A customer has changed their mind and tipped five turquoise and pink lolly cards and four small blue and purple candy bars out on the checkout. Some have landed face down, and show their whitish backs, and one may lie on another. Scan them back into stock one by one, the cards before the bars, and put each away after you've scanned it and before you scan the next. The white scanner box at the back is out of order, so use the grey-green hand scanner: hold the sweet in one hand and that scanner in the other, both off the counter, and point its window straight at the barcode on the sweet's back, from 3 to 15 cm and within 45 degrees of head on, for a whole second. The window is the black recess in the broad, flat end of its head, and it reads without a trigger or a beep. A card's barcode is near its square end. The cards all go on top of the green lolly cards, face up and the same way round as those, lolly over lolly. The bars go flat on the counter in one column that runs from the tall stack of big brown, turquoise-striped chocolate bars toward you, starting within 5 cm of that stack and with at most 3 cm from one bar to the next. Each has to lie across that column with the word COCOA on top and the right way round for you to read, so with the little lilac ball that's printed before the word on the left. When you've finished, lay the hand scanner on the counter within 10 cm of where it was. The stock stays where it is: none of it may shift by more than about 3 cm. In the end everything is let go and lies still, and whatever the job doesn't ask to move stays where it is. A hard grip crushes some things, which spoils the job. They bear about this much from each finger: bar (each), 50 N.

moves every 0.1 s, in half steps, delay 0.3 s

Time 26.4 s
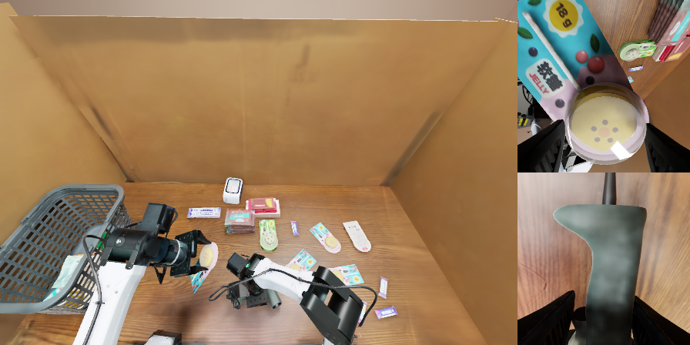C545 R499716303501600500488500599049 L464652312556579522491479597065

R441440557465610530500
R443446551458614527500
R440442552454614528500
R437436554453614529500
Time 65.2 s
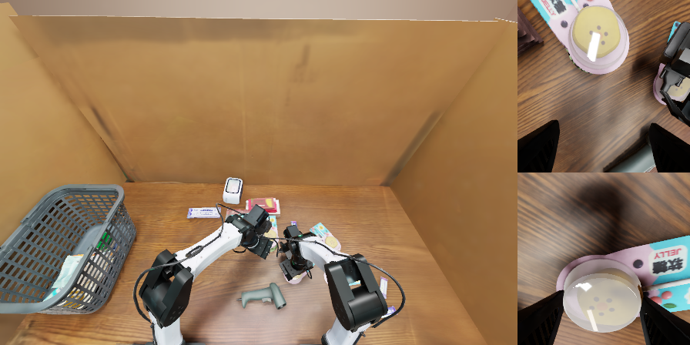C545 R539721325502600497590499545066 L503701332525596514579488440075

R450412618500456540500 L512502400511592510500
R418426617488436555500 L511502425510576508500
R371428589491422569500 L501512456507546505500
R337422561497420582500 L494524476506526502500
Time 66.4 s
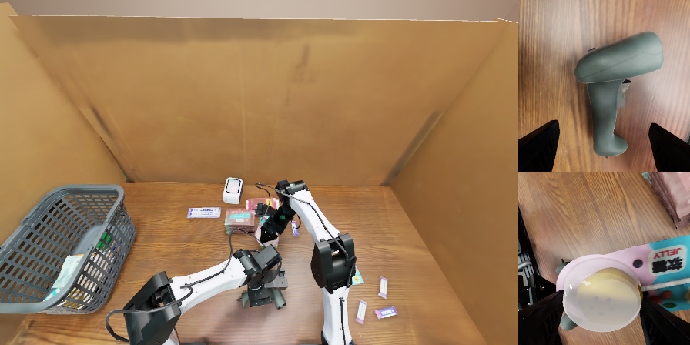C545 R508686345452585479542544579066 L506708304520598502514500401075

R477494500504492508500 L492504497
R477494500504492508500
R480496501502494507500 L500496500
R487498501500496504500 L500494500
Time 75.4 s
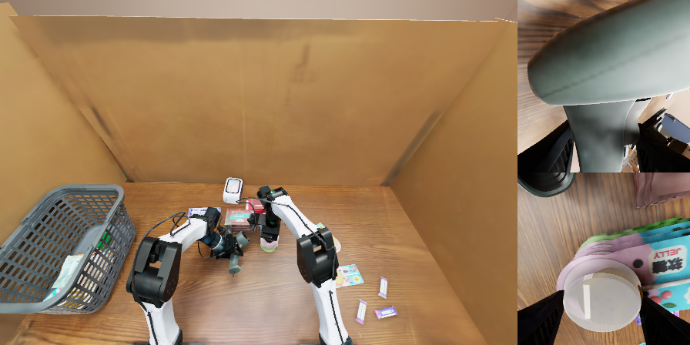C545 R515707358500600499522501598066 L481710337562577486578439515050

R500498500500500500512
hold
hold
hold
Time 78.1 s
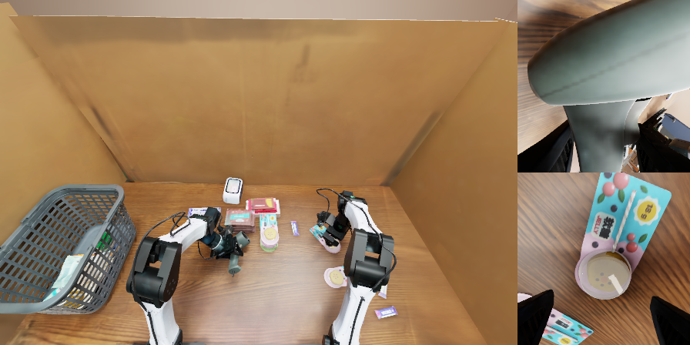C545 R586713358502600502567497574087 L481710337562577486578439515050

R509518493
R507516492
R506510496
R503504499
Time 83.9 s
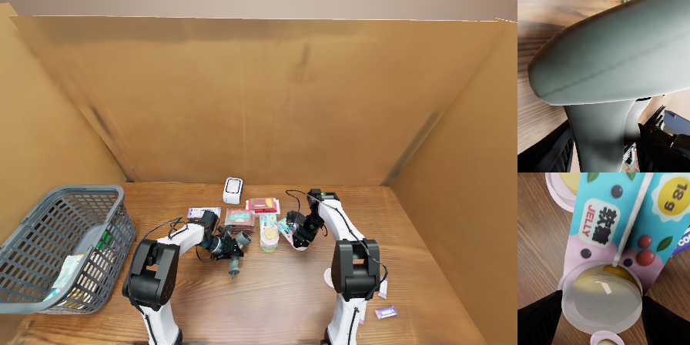C545 R537698347470595491553525581069 L482711337569572492572431504050

R455488500492504510500
R475498504494504504500
R482504504495502502500
R484506503
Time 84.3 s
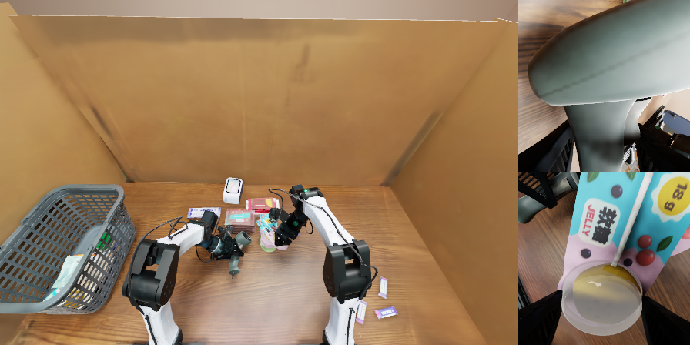C545 R523690345460591488550532581069 L482711337569572492572431504050

R484506503
R484506503
R488506504
R493506502
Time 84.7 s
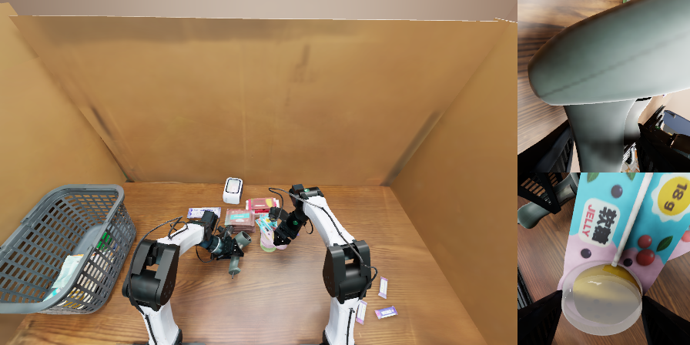C545 R522690345459590488550533580069 L482711337569572492572431504049

R497504501
hold
hold
hold
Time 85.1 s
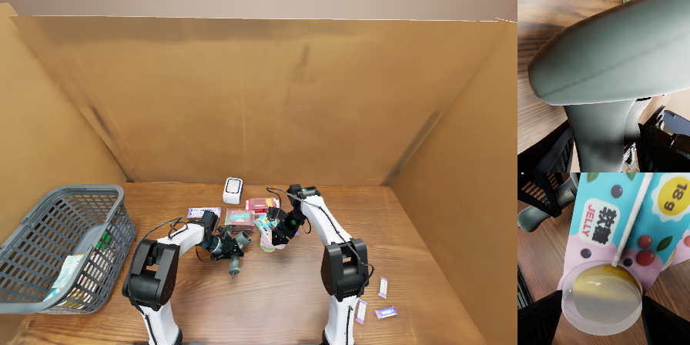C545 R521691346459590487550534579069 L482711337569572492572431504049

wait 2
R499502504498504495500
R497504508497510490500
R491510524493532472500
R490518539490552453500
R489524553494574440500
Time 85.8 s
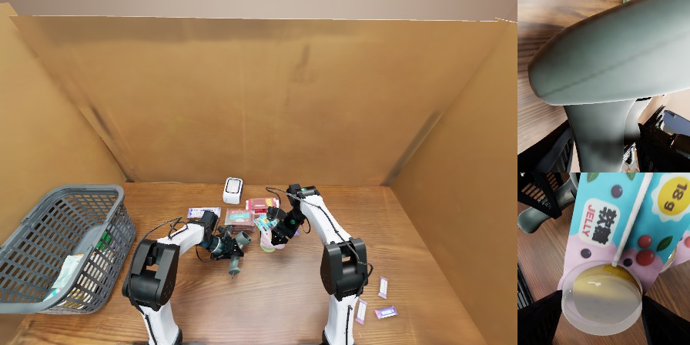C545 R520691346459590486551535578069 L482711337569572492572431504049

R495530560500590432500
R508526554506586438500
R516522549511576448500
R526524533511554466500
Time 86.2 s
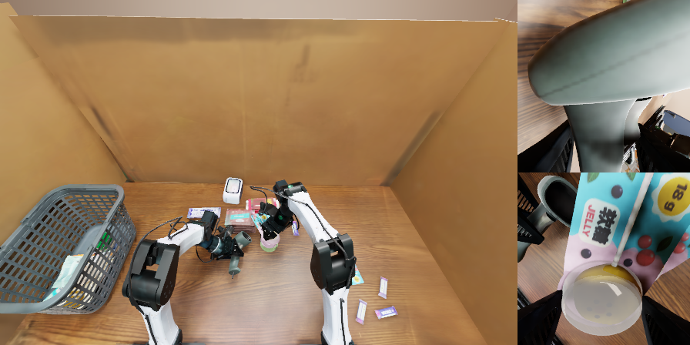C545 R513693353477597491576523560069 L482711337569572492572431504049

R528528523509534476500
R525534513506518483500
R523546502501510485500
R520540497500506489500
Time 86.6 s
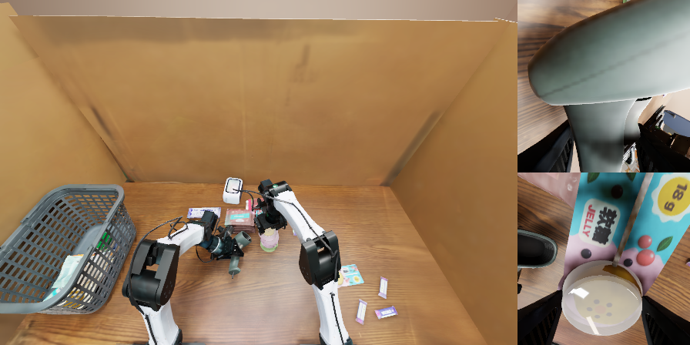C545 R512696358492600498593508536069 L482711337569572492572431504049

R518530496500504489500
R517518495499502491500
R516514497501500492500
R516514497501500492500
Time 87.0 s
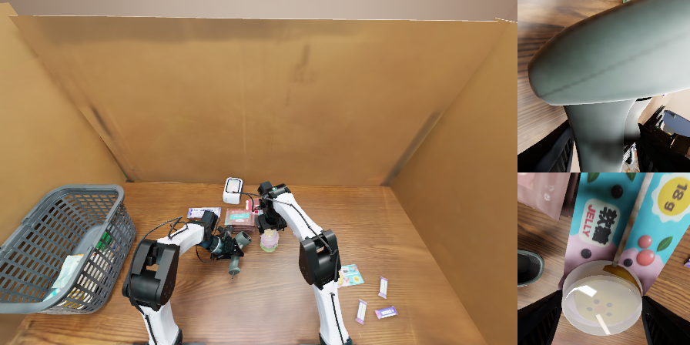C545 R513701359494600499595506532069 L482711337569572492572431504049

R516514497501500492500
R516512497501500492500
R513506499501500492500
R510500502
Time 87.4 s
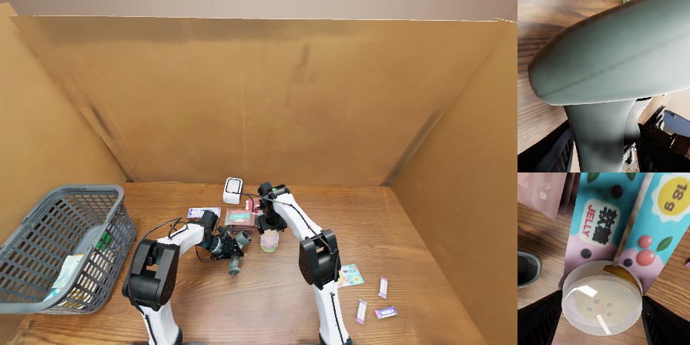C545 R513702358495600499595505532069 L482711337569572492572431504049

R506498502
hold
hold
hold
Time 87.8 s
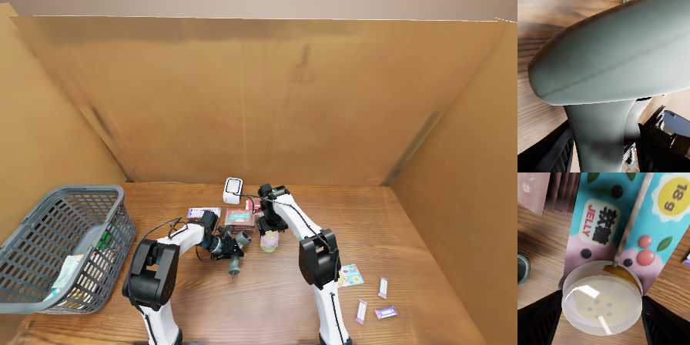C545 R515703358498600499595502532069 L482711337569572492572431504049

hold
R500498500500500500519
R500498500500500500519
R500498500500500500511
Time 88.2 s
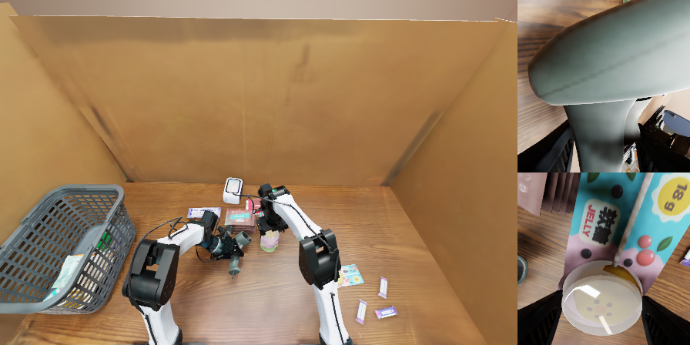C545 R515703359499600499595501532069 L482711337569572492572431504049

hold
hold
hold
R496480505503500503500
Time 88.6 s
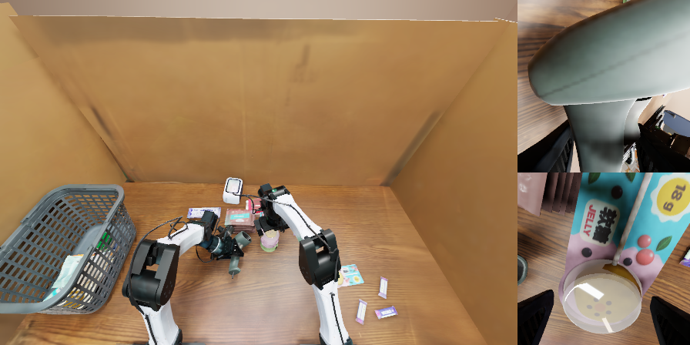C545 R515703359499600499595501532087 L482711337569572492572431504049

R494464511
R493420512507500505500
R493390514511500506500
R517408500515510506500
R538436489517518506500
R584486457514536503500
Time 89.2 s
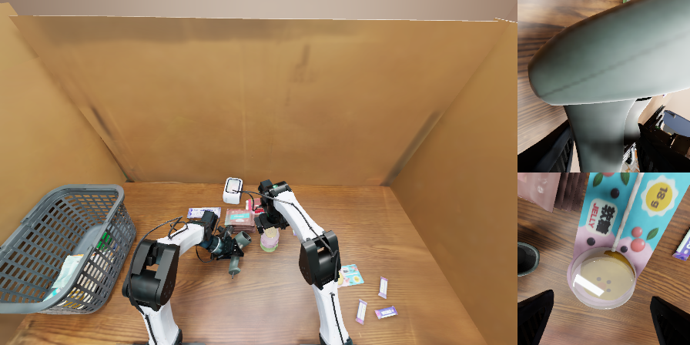C545 R515691358499600500595501532087 L482711337569572492572431504049

R625514440515552501500
R656540424511566498500
R661558417508570496500
R658564413506570496500
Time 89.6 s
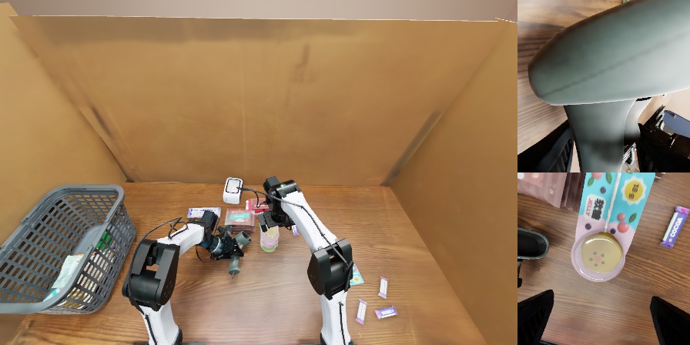C545 R524688352496600508598502520087 L482711337569572492572431504049

R655564415508570496500
R655560417508568495500
R653558416508568495500
R640554422507562494500
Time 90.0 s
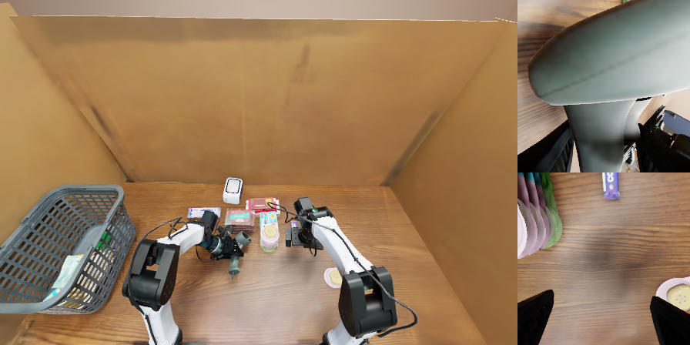C545 R550699338502599513599500483087 L482711337569572492572431504049

R625550427507556494500
R585540450504536495500
R550532468503522497500
R525528486503510499500
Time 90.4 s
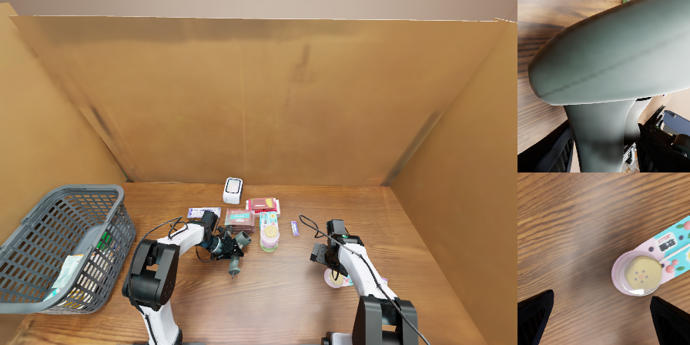C545 R574709326509598516586500450087 L482711337569572492572431504049

R514530490
R509522493
R508516490
R508512490
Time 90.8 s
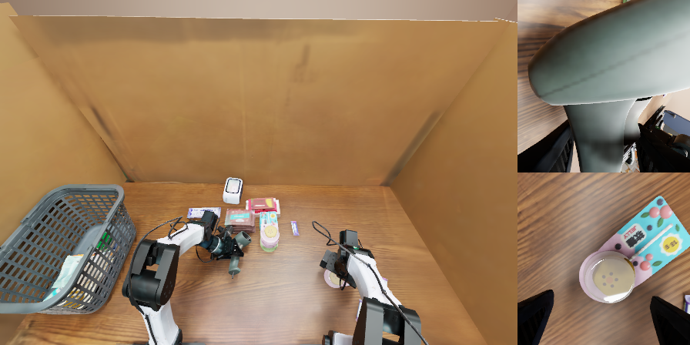C545 R579713323512598517582500442087 L482711337569572492572431504049

R507512492
R507512492
R507512492
R507508494
R503504497
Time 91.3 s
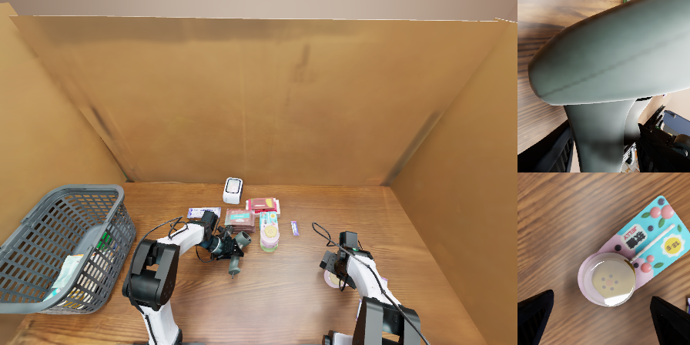C545 R579714323512598517582500442087 L482711337569572492572431504049

hold
hold
hold
R502510501
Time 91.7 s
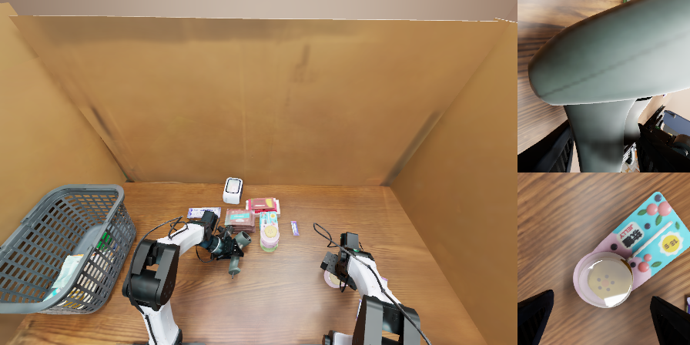C545 R580715322512598516581500441087 L482711337569572492572431504049

R502518501
R501536496
R500548496
R500546494
R498536493
R499518497
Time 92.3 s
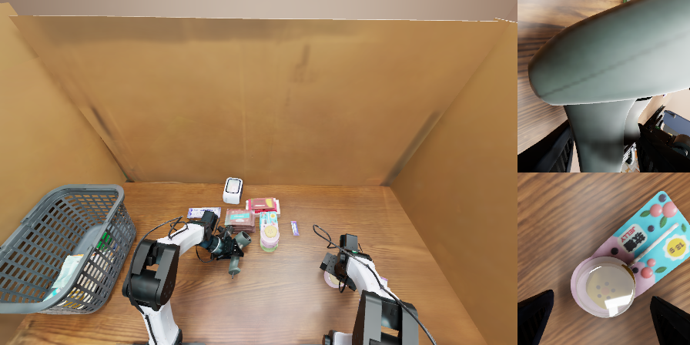C545 R581720323512598517581500441087 L482711337569572492572431504049

R498508499
hold
hold
R500500500500500500495
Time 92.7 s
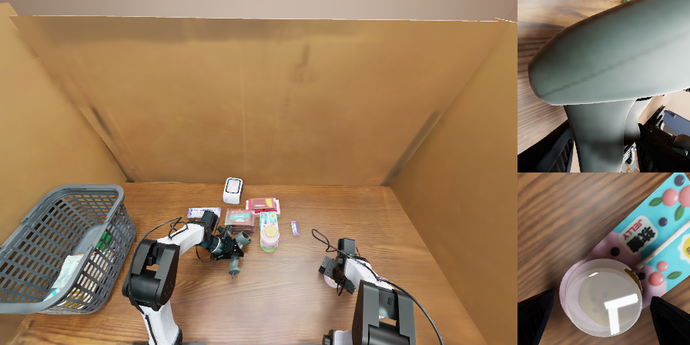C545 R580725322512598516581500441087 L482711337569572492572431504049

R500500500500500500495
R500500500500500500489
R500500500500500500489
R500500500500500500489
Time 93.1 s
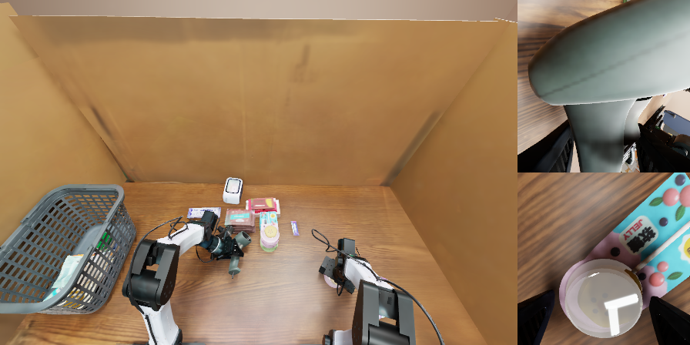C545 R580725322512598516581500441083 L482711337569572492572431504049

R500500500500500500489
R500500500500500500489
R500500500500500500489
R500500500500500500489
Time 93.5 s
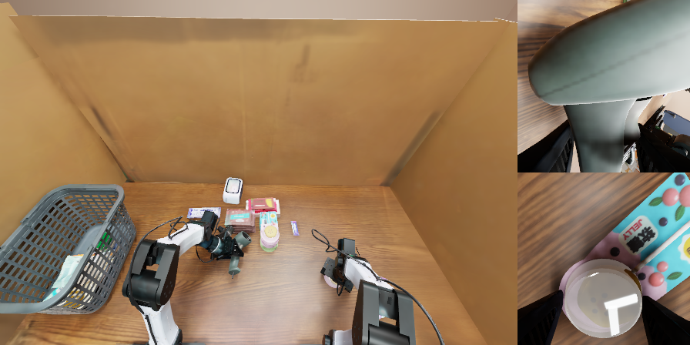C545 R580725322512598516581500441068 L482711337569572492572431504049

R500498500500500500495
R500498500500500500495
R500498500500500500495
R499498502500500500505
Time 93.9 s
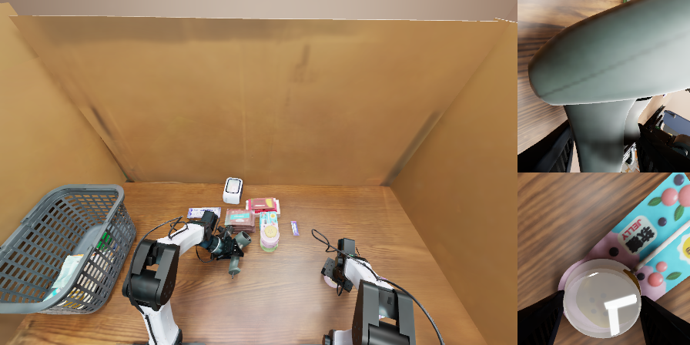C545 R580725322512598516581500441066 L482711337569572492572431504049

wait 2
R502472511505500498500 L507500486503506497500
R506444524510500495500 L514502473505510493500
R503418527512498496500 L524502453509518488500
R500400534517496495500 L532494443513524483500
R463404535516478502500 L531482456513520483500
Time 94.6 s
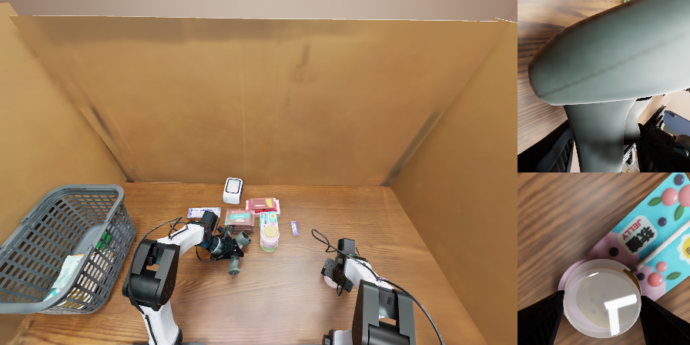C545 R580724320511598513581498441066 L482713336569572492572431504049

R427416535514460509500 L523472479514514486500
R378420536512436519500 L516466497515508488500
R346418535512422526500 L513468499512506492500
R329412535512414532500 L511470498511506493500
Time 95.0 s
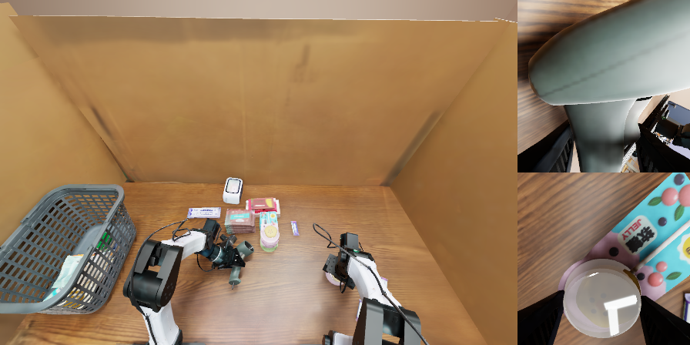C545 R577712321511598516585499447066 L484716329571569487569428500049

R326410533511412534500 L511472498511506493500
R324408531512412536500 L510478497508506495500
R321412528508412537500 L506488496504504495500
R321412523507412539500 L501496496
